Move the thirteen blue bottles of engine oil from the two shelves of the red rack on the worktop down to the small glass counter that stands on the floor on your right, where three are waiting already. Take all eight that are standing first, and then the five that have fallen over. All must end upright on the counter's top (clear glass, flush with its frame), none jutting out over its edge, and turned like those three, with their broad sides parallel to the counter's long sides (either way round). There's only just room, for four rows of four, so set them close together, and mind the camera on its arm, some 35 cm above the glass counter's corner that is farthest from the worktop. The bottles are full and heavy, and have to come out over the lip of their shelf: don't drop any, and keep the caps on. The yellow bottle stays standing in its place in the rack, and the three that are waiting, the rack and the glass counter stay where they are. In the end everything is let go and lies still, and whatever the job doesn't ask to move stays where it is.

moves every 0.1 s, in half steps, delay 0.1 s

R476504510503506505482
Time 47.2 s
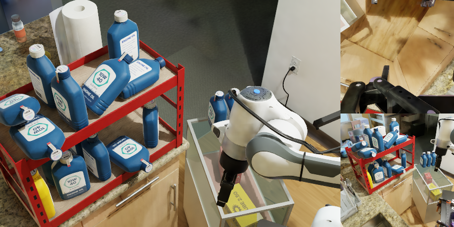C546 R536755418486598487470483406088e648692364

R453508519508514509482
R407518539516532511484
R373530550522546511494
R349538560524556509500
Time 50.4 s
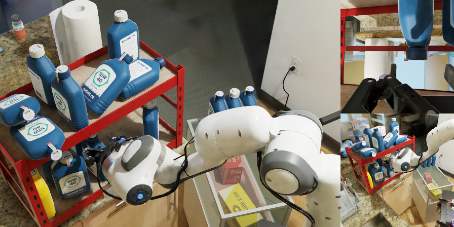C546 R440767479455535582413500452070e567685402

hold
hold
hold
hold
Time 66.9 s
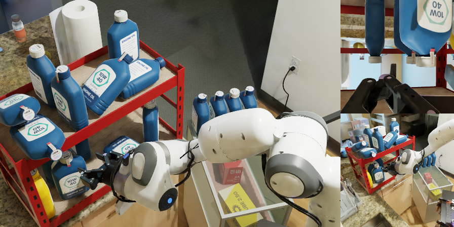C546 R432770459426532559437499422071e568684400

R455490505508496507500
R470490510507498506500
R478488510507498504500
R481486509507498504500
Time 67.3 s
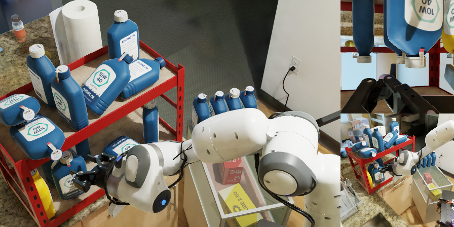C546 R427771458424531558439499421071e565686402

R481486509507498504500
R484490506
R489496503
R493500502
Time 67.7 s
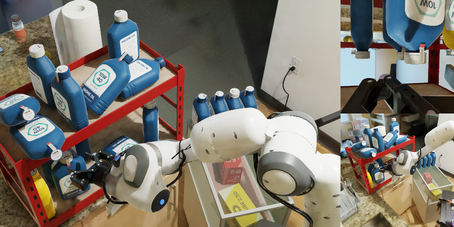C546 R426769459424528558440500420071e565686402

hold
hold
hold
hold
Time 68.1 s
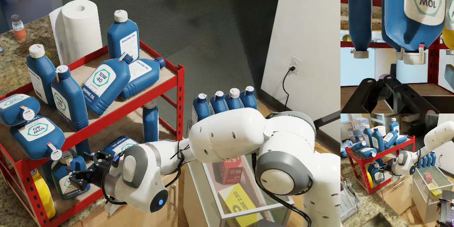C546 R425769459423527558440500420071e564687403

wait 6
R488502511
R473506521
R456512535
R443522546
R438528546
R439530543
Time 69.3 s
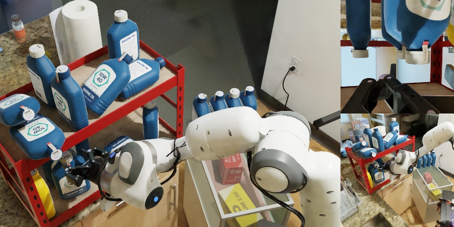C546 R421769463423526559439499421071e562690406

R449528531499496496500
R460522522497496495500
R471516512497496495500
R481510507500496494500
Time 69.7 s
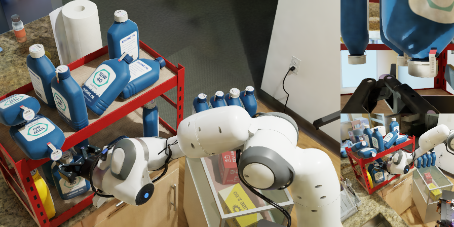C546 R415772468424526559439498421071e557695411

R489508503500496494500
R492508500500496494500
R494508498500498494500
R496510499
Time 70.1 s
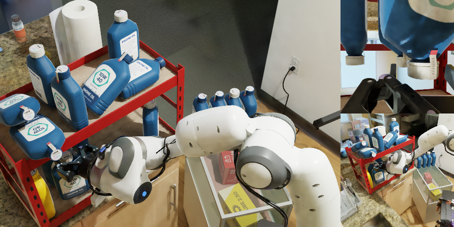C546 R413772469423526558439499421071e556696411

R496508501
R498508501
R499504502
hold
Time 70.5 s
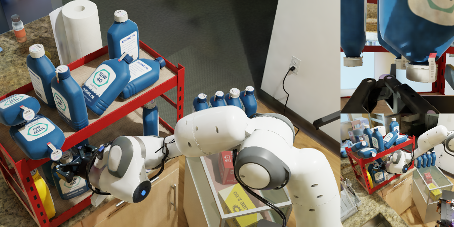C546 R413773469423528558440500420071e555696412

hold
hold
hold
R502500501499500502460
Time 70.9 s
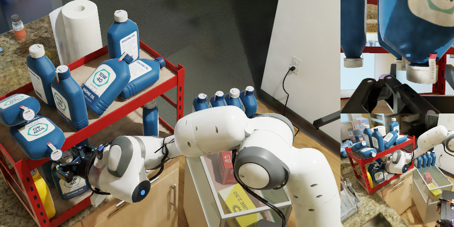C546 R413773469424528558440500420071e555697412

R502500501499500502460
R502500501499500502460
R502500501499500502460
R502500501499500502460
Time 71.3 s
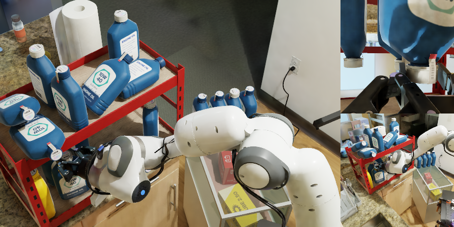C546 R413773469424528558440500420045e555697412

R501500498499500502460
R501500498499500502460
R501500498499500502460
hold
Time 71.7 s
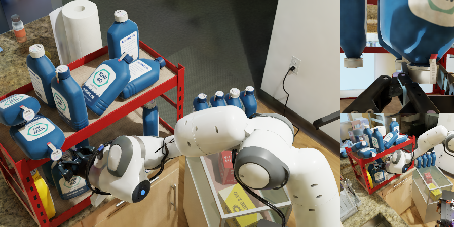C546 R413773469424528558440500420042e555697412

hold
hold
hold
R508484500
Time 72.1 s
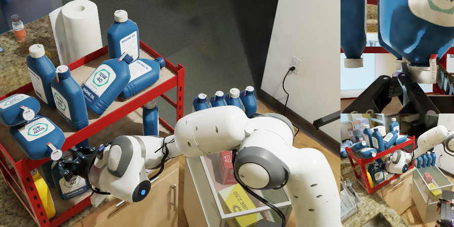C546 R413773469423528558440500420042e555697412

R518468503
R527450506
R538430507
R557414504501502498490
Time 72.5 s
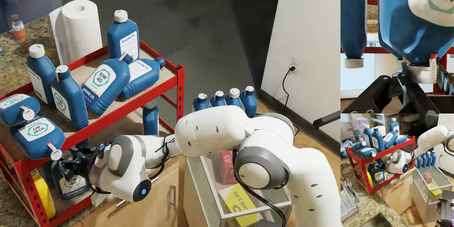C546 R413773469423529557440499420042e556696411

R571396500504504501490
R594386486506510502490
R614384473505514504490
R634398463505518504490
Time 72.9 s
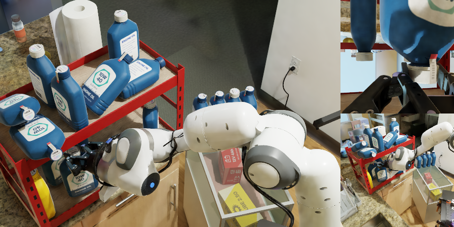C546 R421768469425531558439499421042e562691408

R647410460505522504490
R669440465507528504490
R684462471509534505490
R693484476511538505490
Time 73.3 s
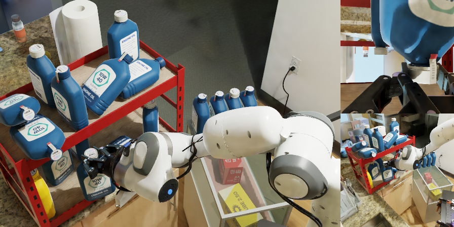C546 R438764463429533563433499426042e572682396

R696498481511540505490
R695502489513542506490
R689500495512544508490
R683494515514548508490
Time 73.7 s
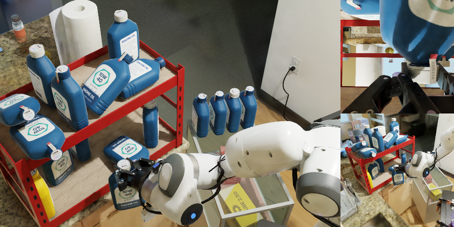C546 R464774460442535574421499438042e582677384

R677490529515550506490
R669484556515552506490
R661482577515554506490
R649478603515556505490
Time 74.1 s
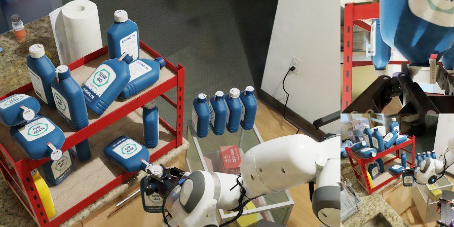C546 R489782463461534586409500459042e588675378

R640478621513558504490
R630478632512558503490
R622486636510558501490
R615494638508558500490
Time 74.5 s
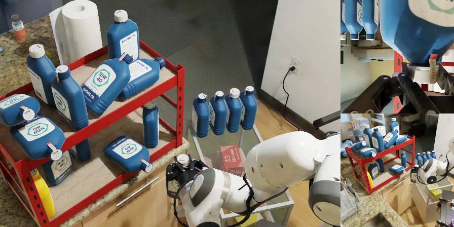C546 R512785478486531594401500485042e587676380

R610498641506558500490
R608502643506556500490
R608504643504556499490
R612506642505554497490
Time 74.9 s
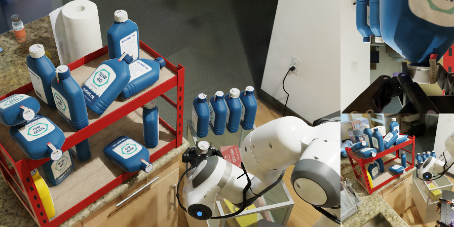C546 R530790496512530594401500513042e583677391

R612506642505554497490
R615508640505552497490
R615508638503550497490e469542591
R619510635504550495490e471546590
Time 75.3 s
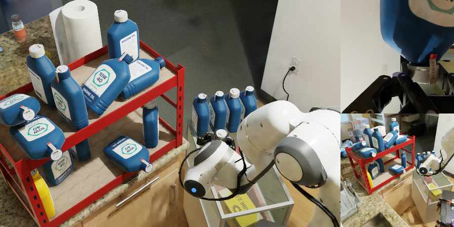C546 R549795514535530588407499537042e580682405

R619510633504548495490
R615510632502546492490
R615510632502546492490
R616510630500544492490
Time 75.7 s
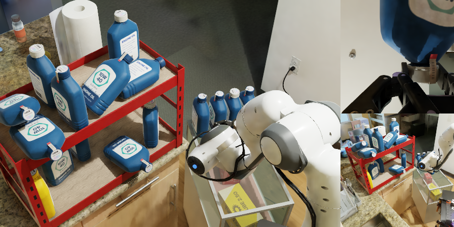C546 R568801531554531578418497557042e577689418

R615510626500542492490
R600504613498538491490
R586500598498534491490
R562492579498526491490
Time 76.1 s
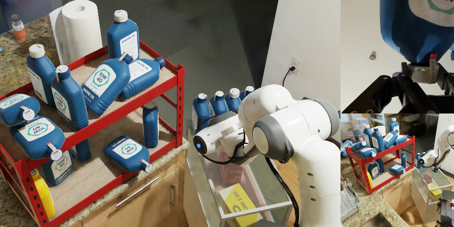C546 R585807546568530567431497572042e577699431

R544484563498520491490
R525476543497514491490
R513468527497510491490
R508464517496506493490
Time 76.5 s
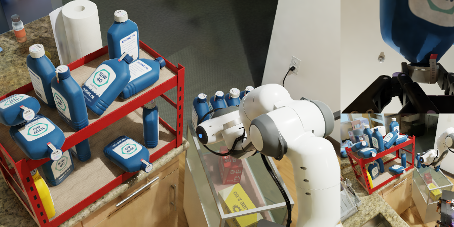C546 R591810554573530561437497577042e577705437

R507464511496506493490
R508464509496506493490
R508464509496506493490
R506468508498504493490
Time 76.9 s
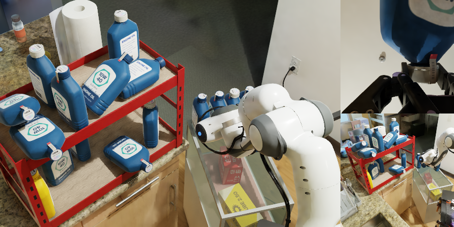C546 R592809555574530560438497578042e577706438

R503476505498502493490
R500486500
R499494498
R497498495
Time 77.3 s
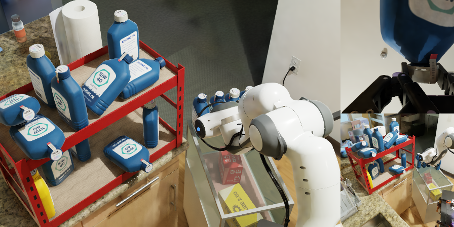C546 R592806556576528558439500579042e577706438

R499498498
hold
hold
hold
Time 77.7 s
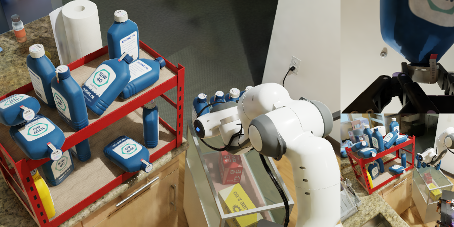C546 R592806556576528558439500579042e576706438

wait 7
R498508499
R498514499499498502490
R498518501
R498522506
R496526507
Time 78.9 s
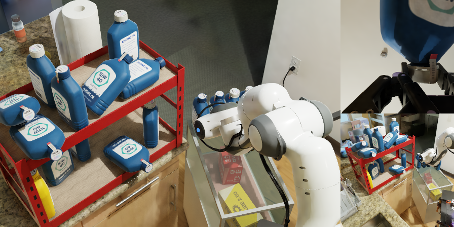C546 R592807555576528558439501579042e576706438

R495530509
R495530509
R495526509
R497522512
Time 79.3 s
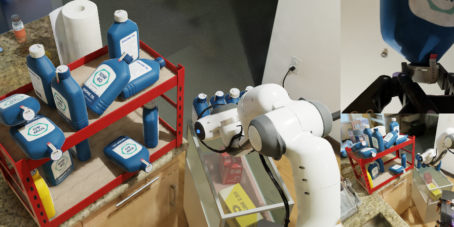C546 R592808555576528558439502579042e576706438

R496518513
R496516513
R496516513
R496514513
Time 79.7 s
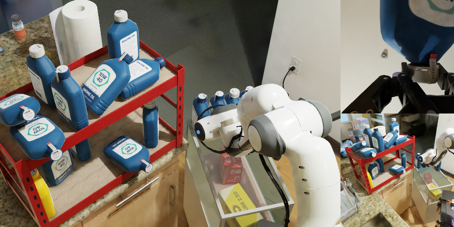C546 R592809555576528558439502579042e576707438

R494512515
R496506513
R497502510
R499502504
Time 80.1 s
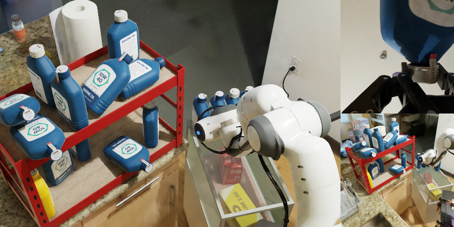C546 R592811556576528559439500579042e576708439

hold
hold
hold
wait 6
R501502498498498501526
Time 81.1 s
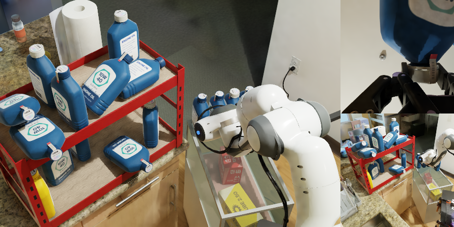C546 R592811556576528559439500579042e576708439

R501502498498498501526
R501502498498498501526
R500506494498500501519
R500512492498500501509
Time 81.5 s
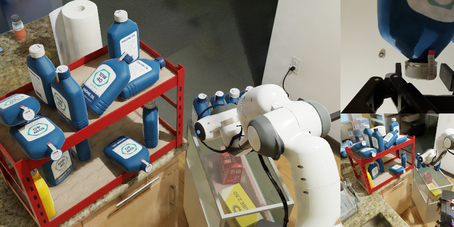C546 R592809557575528560438500578063e576708439

R500514492
R501514490
R502512492
R502508494
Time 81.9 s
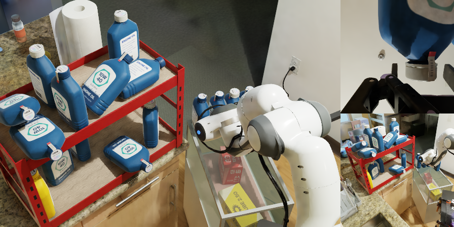C546 R592810557575528560438500578068e576708439

R501504496
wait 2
R500480500
R500458500
R481438488500496500500
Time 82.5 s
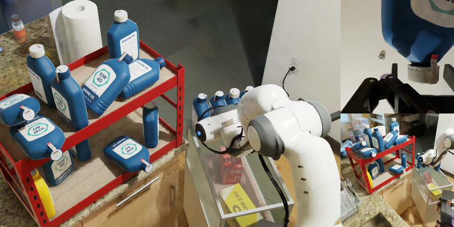C546 R592810556575528560438500578068e576707439

R462424472500490500500
R424434440499480498500
R391446416502470494500
R369454399503464490500
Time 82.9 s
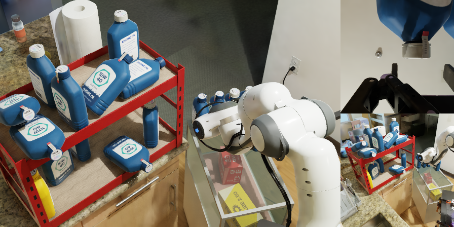C546 R586803554572529563434498575068e576702434

R363458391507464492500
R366456387509466492500
R372452391511468491500
R375448394513468491500
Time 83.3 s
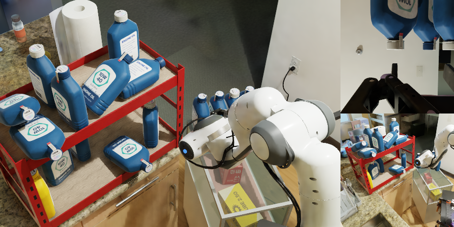C546 R563800540559527576421500562068e573695424

R374446398515466492500
R373446402515466492500
R370446405515466492500
R368448411514466494500
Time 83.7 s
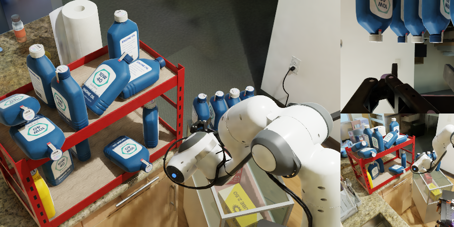C546 R542796525546523586412500547068e570690415

R364448416516466494500
R360448423516464496500
R357450426516464496500
R353450432516464496500
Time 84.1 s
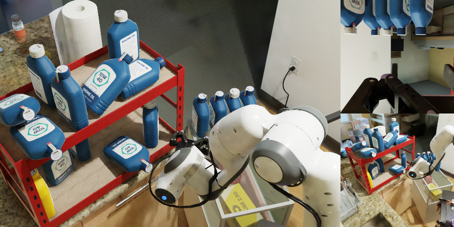C546 R521791512529519594404500530068e567688409

R352450437516464496500
R348452443515462498500
R342452449515462498500
R338452456515462498500
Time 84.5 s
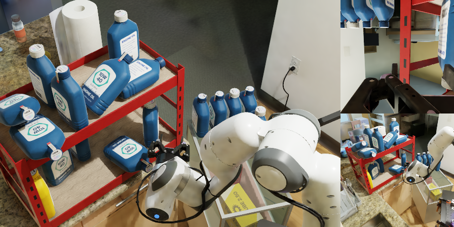C546 R498787501510514598400499510068e565687405

R332456461513462498500e464516487
R327464463511460497500e460520494
R321470464509458497500
R320474468507454496500
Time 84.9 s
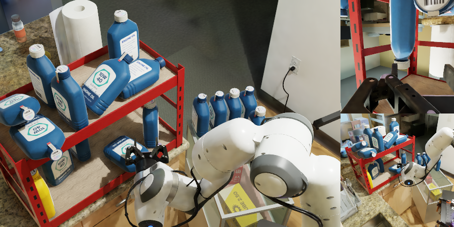C546 R475780492488509599401498489068e562688402

R321474470507454496500
R321474470507450496500
R319474469506448495500
R318474467505442497500
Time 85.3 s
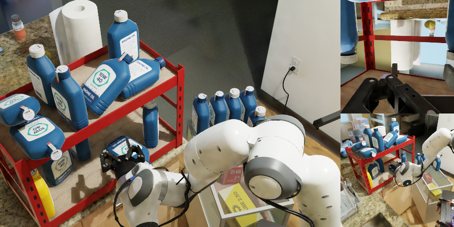C546 R451776485464507593407498464068e558690402

R316472466505440497500
R324474469502442499500
R333478473500444500500
R363484484499456502500
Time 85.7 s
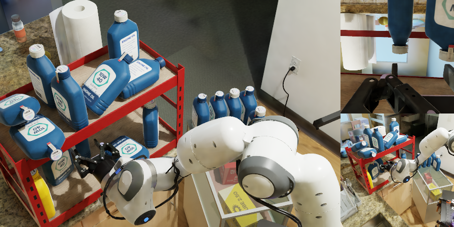C546 R426772478437506577423501437068e555693405

R390490492499466502500
R425496501499480502500
R449500502499488504500
R465500504499494504500
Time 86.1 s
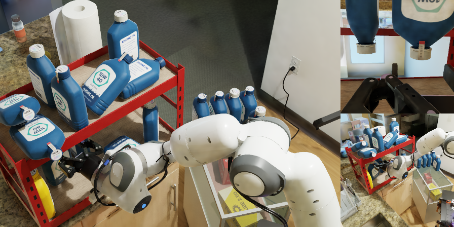C546 R413770476425507566434501425068e552697408

R474500503
R478498504
R480498504
R484498506
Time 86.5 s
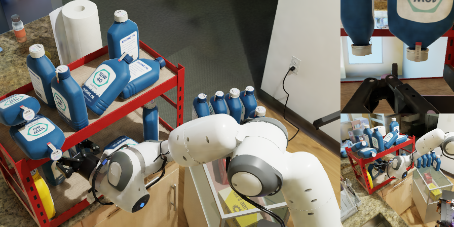C546 R411770475424507565435500424068e551698409

R488502505
R493502502
hold
hold
